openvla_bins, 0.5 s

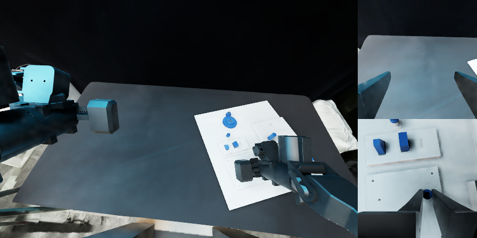R 266 159 497, -4 9 99, 99 -10 5, 9. L -206 -29 328, 6 -30 95, 100 5 -4, 85. Camera 541, 0 -55 -84

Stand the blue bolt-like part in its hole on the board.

129 125 123 127 127 129 91 128 128 128 128 128 128 255
